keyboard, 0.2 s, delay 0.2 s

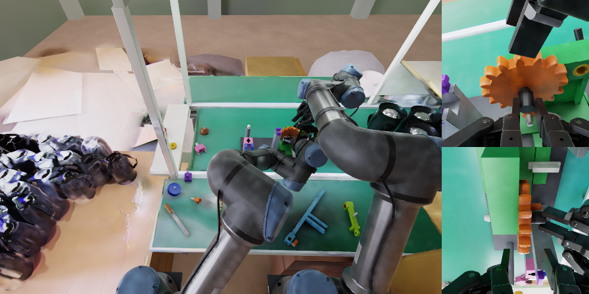R 347 722 763, -50 86 0, -3 -2 -100, 36. L 335 793 725, 1 58 82, 98 18 -13, 18. Camera 914, -1 76 65, 100 1 0

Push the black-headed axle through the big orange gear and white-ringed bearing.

L> d1 w1 x18
